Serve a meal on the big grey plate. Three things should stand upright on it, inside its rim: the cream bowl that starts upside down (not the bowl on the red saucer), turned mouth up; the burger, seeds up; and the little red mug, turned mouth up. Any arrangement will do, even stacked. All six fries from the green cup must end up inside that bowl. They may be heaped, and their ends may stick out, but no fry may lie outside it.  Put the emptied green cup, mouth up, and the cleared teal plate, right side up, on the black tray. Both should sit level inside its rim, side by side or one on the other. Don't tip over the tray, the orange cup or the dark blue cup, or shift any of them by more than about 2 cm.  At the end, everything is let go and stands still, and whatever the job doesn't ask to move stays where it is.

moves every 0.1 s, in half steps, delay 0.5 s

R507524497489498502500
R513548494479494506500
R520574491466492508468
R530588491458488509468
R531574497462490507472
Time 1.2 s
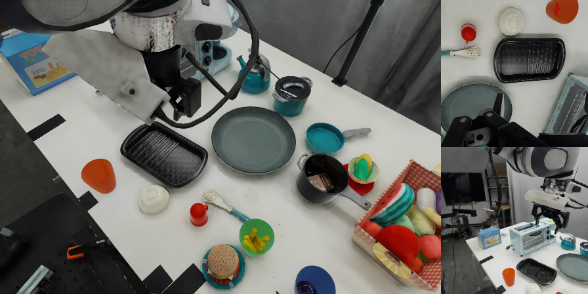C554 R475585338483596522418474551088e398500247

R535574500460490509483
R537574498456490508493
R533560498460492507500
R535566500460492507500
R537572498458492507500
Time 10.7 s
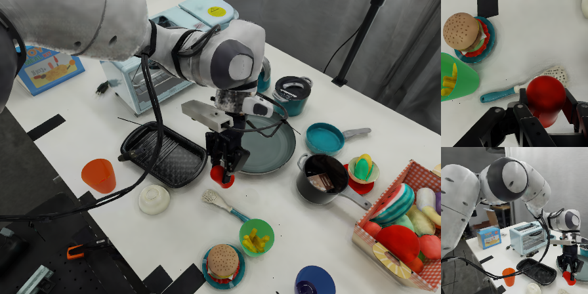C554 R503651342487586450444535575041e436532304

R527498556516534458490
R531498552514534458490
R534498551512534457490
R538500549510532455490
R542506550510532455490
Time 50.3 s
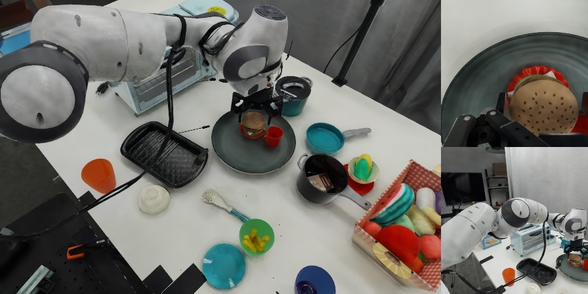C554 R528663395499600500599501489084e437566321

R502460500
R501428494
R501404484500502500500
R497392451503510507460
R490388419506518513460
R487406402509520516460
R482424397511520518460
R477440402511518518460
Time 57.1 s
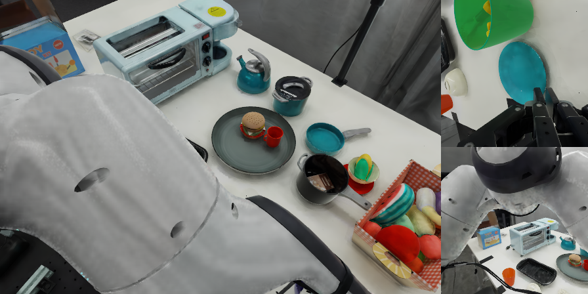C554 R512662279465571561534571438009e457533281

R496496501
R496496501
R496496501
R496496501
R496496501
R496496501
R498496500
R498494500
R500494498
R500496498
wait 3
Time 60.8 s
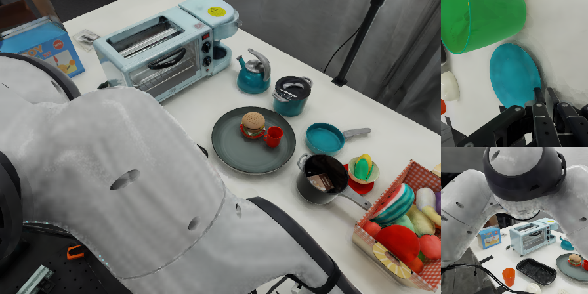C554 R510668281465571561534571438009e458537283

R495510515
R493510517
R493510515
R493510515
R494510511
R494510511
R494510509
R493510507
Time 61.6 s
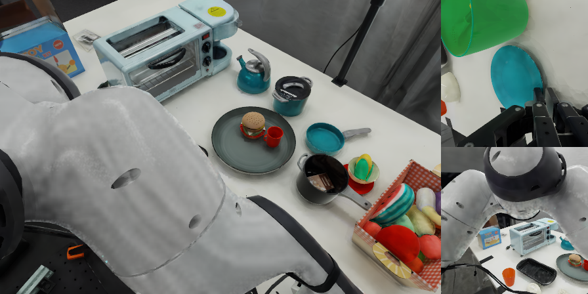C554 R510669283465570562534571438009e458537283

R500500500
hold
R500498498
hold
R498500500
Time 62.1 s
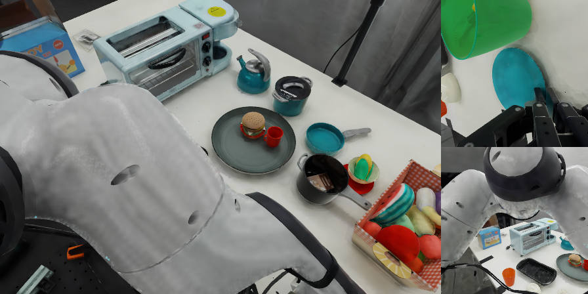C554 R510669284465570562535571439009e458537283

hold
R496502501
R494502501
R494502501
R494502499
R494502499
R494502499
R494502499
R494502499
R494502499
R494502499
R494502499500502500490
R494502501500502500490
R494500501500502502493
R494500497498502500495
R496500497498500500495
R496500497498500500495
R497500495
R497500495
R497500493
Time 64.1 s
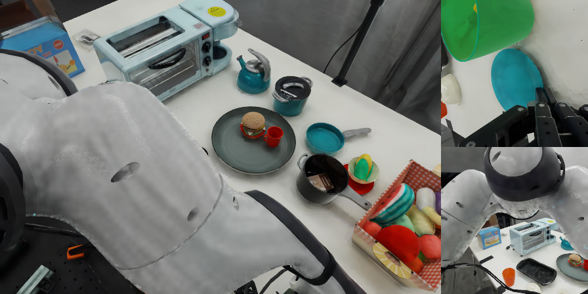C554 R509669285465570562535571439005e457537283

R497500493
R496490491
R494480491
R490468488
R488454486
R487442481
R487432479
R477420490
R469410501
R456422529497498504496
R448438552495496503496
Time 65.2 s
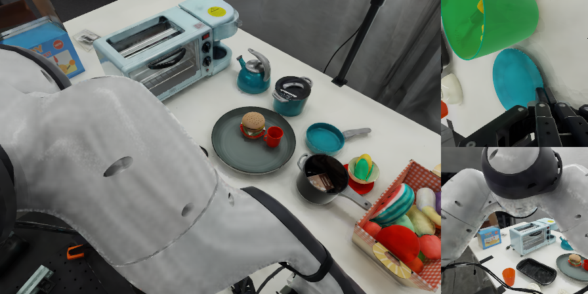C554 R509668285466571562535571439004e456535284

R443454569496496501496
R452466554495496503496
R452468552496496501496
R456468553496498501496
R455468561496498501496
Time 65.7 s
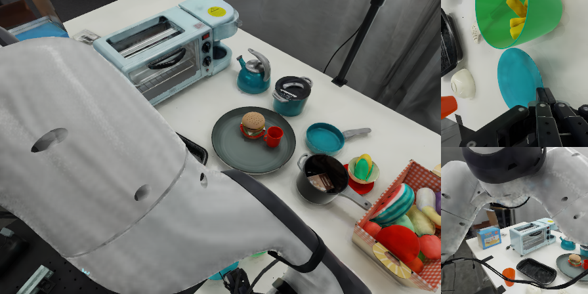C554 R505658289466571562537570439004e449528284

R464466552
R463468558498500500496
R464468565
R460468574500500500496
R469470561
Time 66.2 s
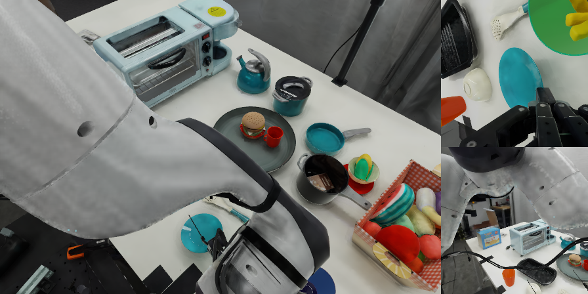C554 R496658302463573557540568439003e441522286

R468470565500502500497
R468472567500502500497e466468474
R464470577500502500497
R470470564
R470468566500502500497
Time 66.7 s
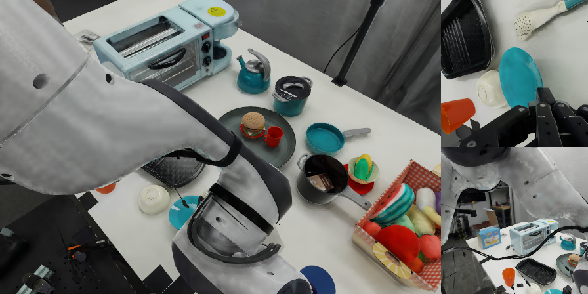C554 R488656315461575554543566439003e433517287

R469470570
R466470577500502498497
R472474564
R470474566500500500497
R469474570
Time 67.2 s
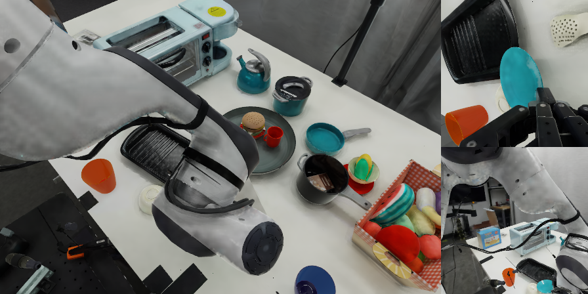C554 R480656328461576551545565439003e428515287

R468474578500500500497
R476474565
R475474569
R476472575500502500497
R475472583500500500497
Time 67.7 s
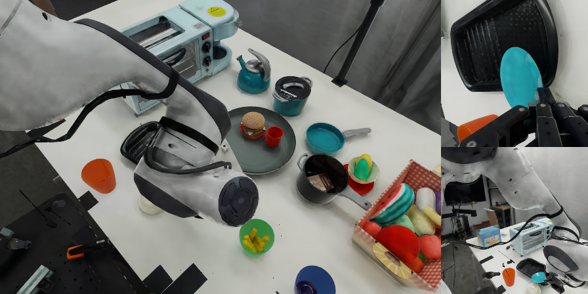C554 R473655341460577549548563439003e423513288

R481474572
R481486574500500500497
R483496570
R492500557
R505514540
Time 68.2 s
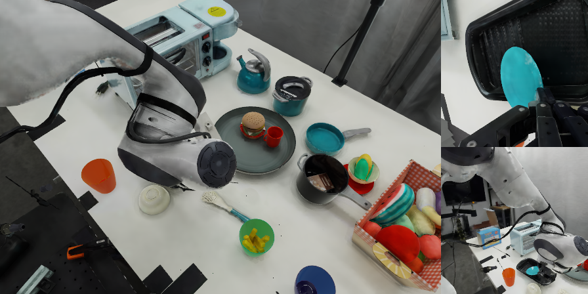C554 R466654352460578548550562440003e420513290

R514524523
R522532514
R525536510
R525534510
R524530512
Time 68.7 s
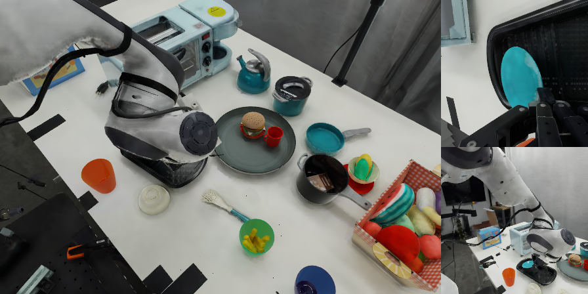C554 R458654365460578547552562441003e417513293

R524524512
R524514512
R526510511
R526510511
R525514510
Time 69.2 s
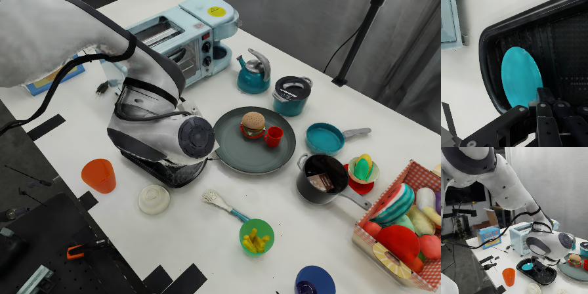C554 R458660365460579546550561439003e417516297

R523518508
R523518508
R521516506
R521514506500496500521
R521512506500496500521
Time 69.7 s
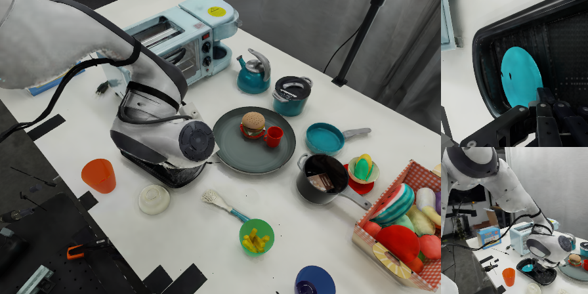C554 R458662365460579547550561439003e418518300

R521510508500496500519
R521506508502498500509
R517500507
R511496504
R504492503
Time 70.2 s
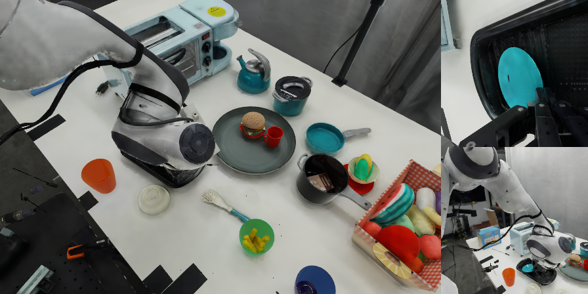C554 R458664365460579547550561439015e418519301

R498492502
R496494501
R494496499
R494496499
R496498497
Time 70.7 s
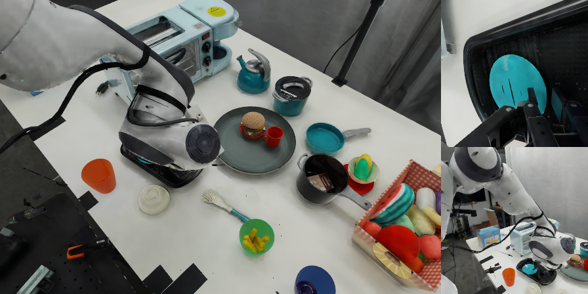C554 R461665366461579547551561439024e419521302

R496498497
R496498497
R496498497
R496498497
R496498497
R496498497
R496498497
R496498497
R496498497
R498498498
R498496498
R500496498
R500496498
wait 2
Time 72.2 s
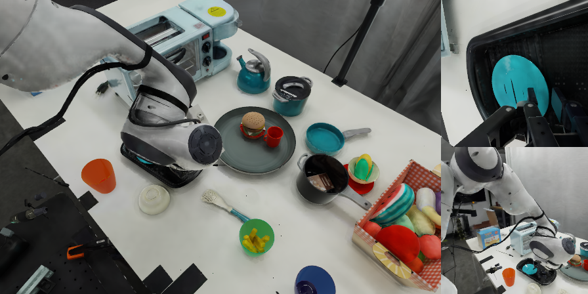C554 R461665366460579547550562440024e419521302

hold
hold
hold
hold
R507480495
R512460490
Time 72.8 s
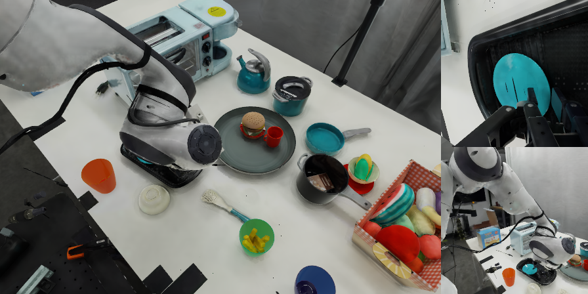C554 R460664366459578547550562440024e419520302

R513432482490492498540
R512410478480486496540
R504412480470480497540
R495420485466476496540
R491442484462472497540
R493460481458470497532
R496476475456470496521
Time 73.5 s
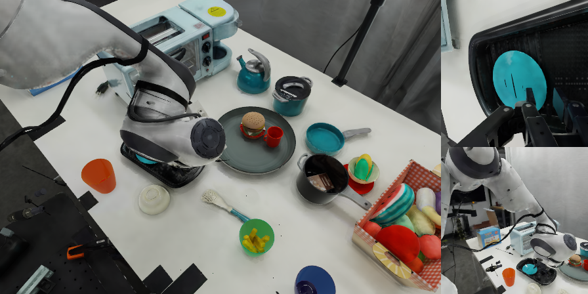C554 R463659363459582541555558440037e418517298

R499486471454470494512
R502494468454470494500
R502500464453468492500
R505506462451468491500
R505512462451468491500e466546577
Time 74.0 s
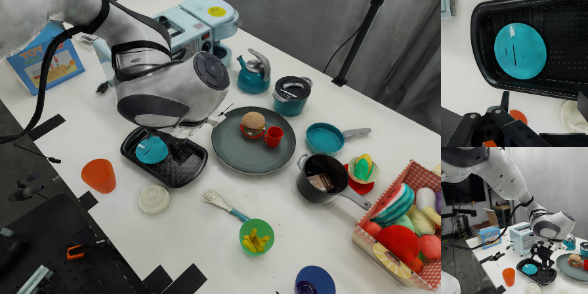C554 R461647358457589516568543441081e415512292

R507514463449468491500e460554584
R508518465449466489500
R510522467450466487500
R510526469450466487500
R510530477459474489500e452572585
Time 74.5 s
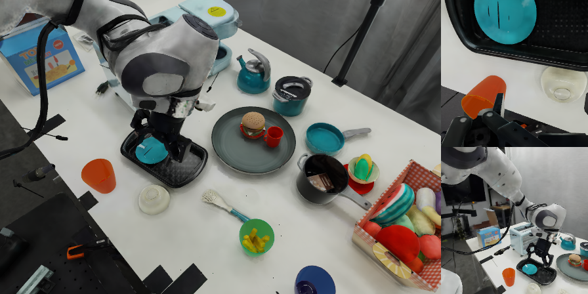C554 R459643349462590481583524450088e411514296

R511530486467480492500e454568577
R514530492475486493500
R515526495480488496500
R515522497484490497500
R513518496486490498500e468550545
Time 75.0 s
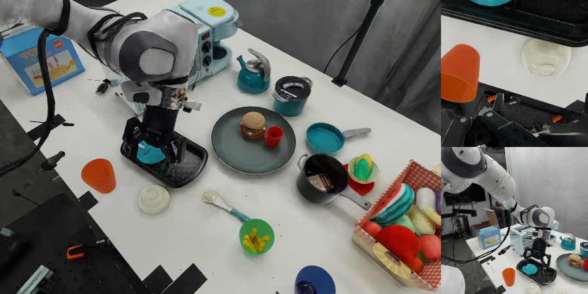C554 R458646341474583450593508465088e405520305

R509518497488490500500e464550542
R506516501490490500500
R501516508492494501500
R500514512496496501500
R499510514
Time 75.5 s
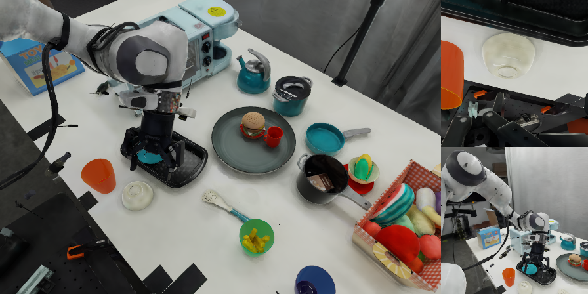C554 R458650338480578441595502469088e401526312

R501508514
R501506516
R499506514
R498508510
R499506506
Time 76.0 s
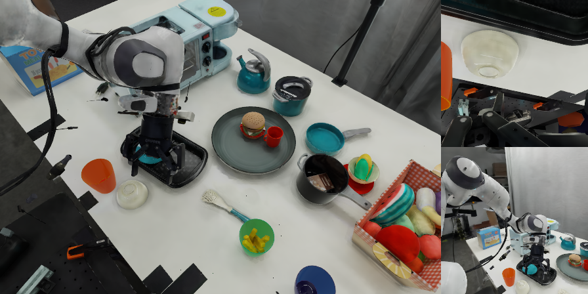C554 R459652336484576436597498474088e397529315

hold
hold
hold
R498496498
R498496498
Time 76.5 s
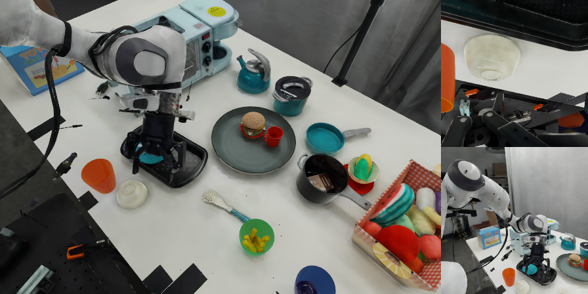C554 R459652338483575436597500474088e396531317

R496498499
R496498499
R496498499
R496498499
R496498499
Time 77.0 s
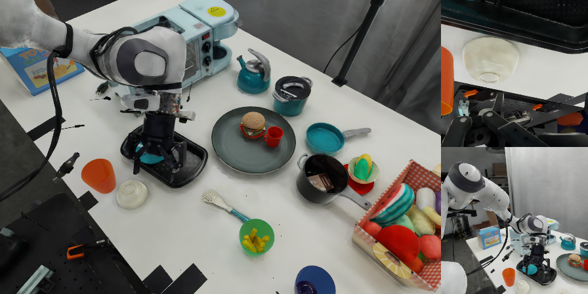C554 R460653338484575436597499474088e396532318

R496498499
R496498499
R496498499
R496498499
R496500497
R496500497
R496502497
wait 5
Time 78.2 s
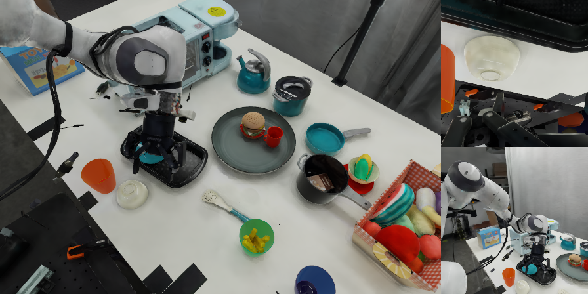C554 R459652338483575436597500474088e396532317

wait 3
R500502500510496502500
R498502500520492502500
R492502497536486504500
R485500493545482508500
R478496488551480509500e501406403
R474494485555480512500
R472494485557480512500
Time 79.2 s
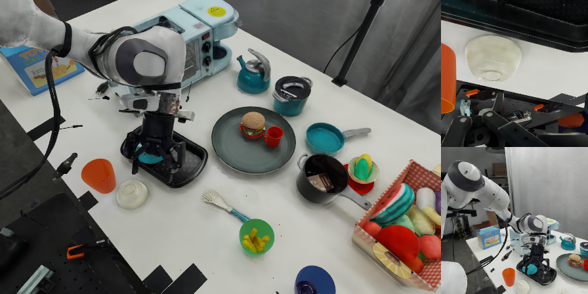C554 R459653338484577438597501475088e396529315

R470494485556480514500
R472494487558478515500
R472494489558478515500
R473494491559480513500
R475494493559480513500
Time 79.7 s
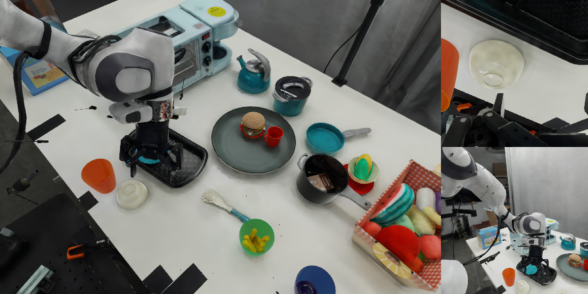C554 R458654338488591460599508489088e397518303

R477494494559480513500
R481492493557478510500
R487492492557478510500
R492492490557478508500
R496492491556480506500
